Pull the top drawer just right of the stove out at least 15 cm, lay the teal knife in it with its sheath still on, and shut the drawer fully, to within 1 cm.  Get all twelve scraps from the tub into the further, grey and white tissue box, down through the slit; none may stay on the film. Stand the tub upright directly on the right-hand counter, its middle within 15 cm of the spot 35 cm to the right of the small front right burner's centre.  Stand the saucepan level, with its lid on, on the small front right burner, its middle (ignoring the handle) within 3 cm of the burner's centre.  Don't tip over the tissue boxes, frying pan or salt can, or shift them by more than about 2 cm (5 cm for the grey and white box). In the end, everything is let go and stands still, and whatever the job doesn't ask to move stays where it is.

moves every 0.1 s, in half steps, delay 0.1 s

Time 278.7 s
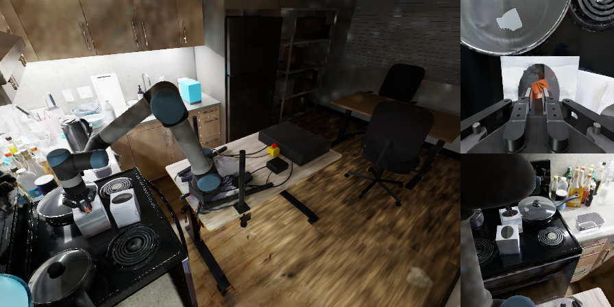C534 R336689417499600500579501561018

R504508504
R502508504
R502496502
R502482502
R502470502
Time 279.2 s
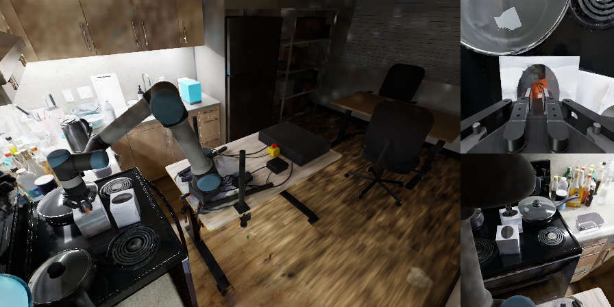C534 R337688417500600500579500561018

R500468502
R500468502
R498472500
R498472500500500500540
R498470500500500500540
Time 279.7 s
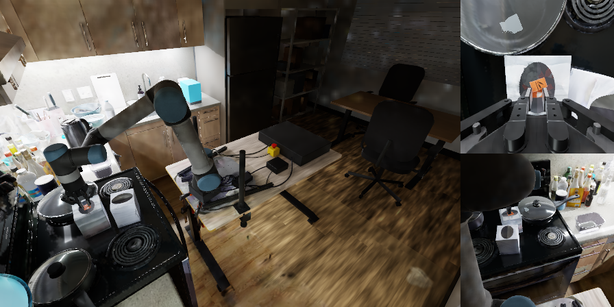C534 R337682417500600500579500561018

R500464500500500500540
R500464500500500500531
R500464498500500500518
R500466498500500500506
R500476498
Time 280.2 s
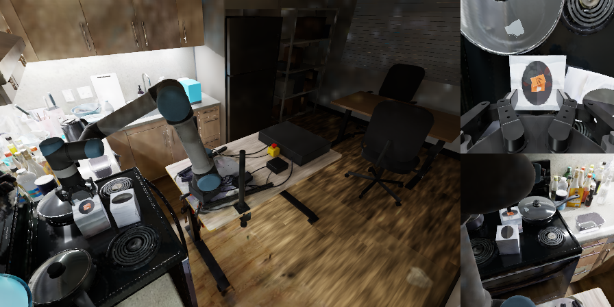C534 R337674417501600500579499561062

R500488500
hold
hold
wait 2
R498510500500500500464
R496524502500500500464
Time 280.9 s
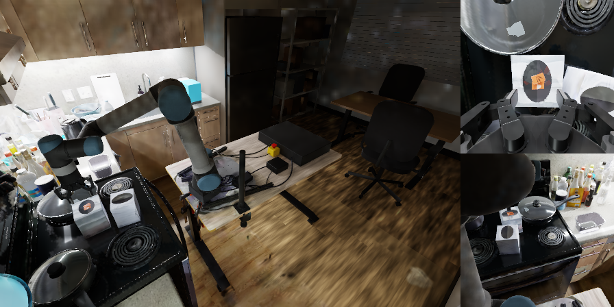C534 R337673417500600500579500561061

R496534504500500500465
R498532506500500500480
R500534506
R500536504
R500532504
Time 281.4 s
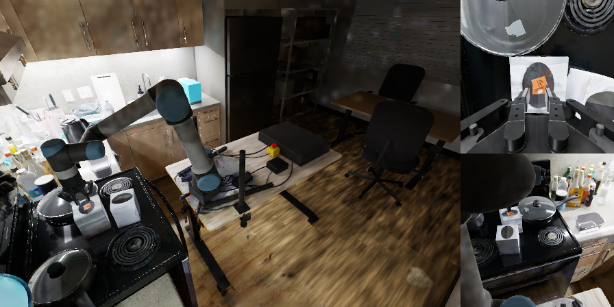C534 R336679417499600500579501561026

R500532502
R502536502
R502542502
R502542504
R502542502
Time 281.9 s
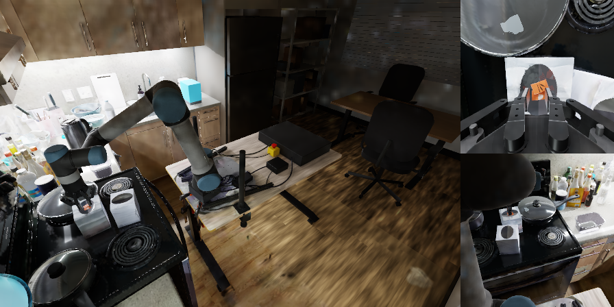C534 R336685417499600500579501561026

R502542502
R502536502
R504524504
R500500500500500500500
R500500500
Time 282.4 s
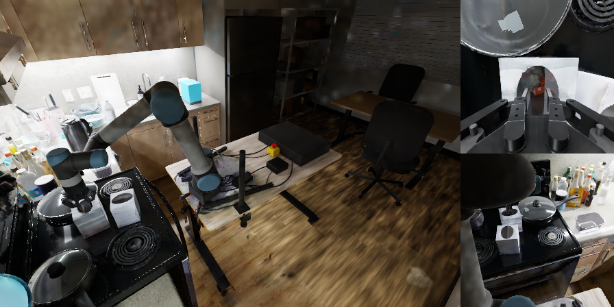C534 R336690417499600500579501561026

R500484500
R500496500
R502504500
R502504500
R502504502
R502504502
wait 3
R500504500
R500506500
R500506502
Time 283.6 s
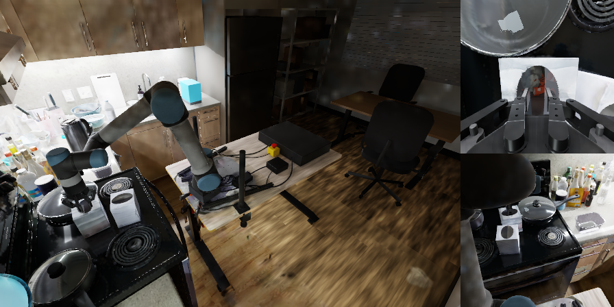C534 R336688417499600500579501561026

R502506502
R502506502
R500506500
R500504500500500500484
R500502500500500500484
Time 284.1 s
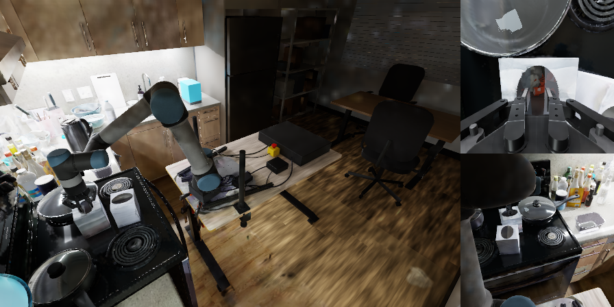C534 R336689417499600500579501561025

R500500500500500500485
hold
hold
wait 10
R500488500
R502476502
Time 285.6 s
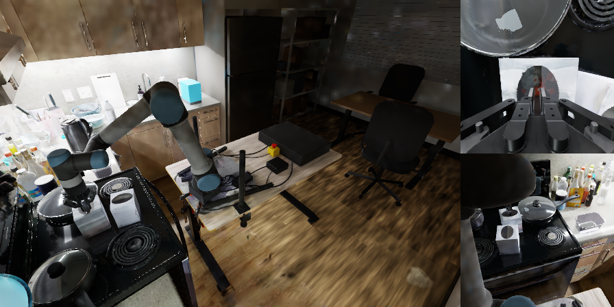C534 R336689417499600500579501561010

R502468502
R502466502500500498500
R500466502
R500464502500502500540
R500464500500502502540
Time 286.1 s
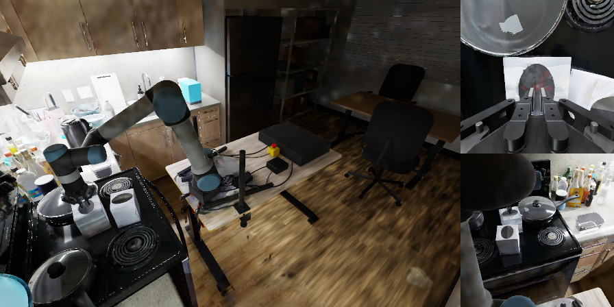C534 R337682418500600500579500561011

R500462498500500500540
R502464496500500500538
R502464496500500500526
R502464496500500502513
R502474498
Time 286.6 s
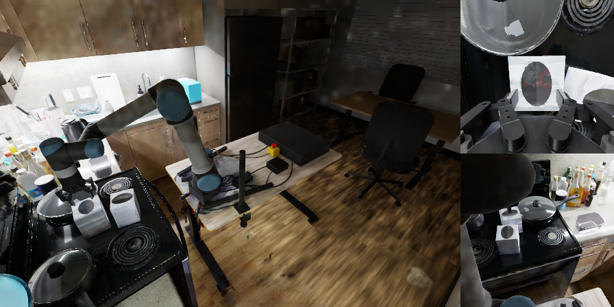C534 R337674417501600500579499561062

R502486498
R502496498
R502496498
hold
hold
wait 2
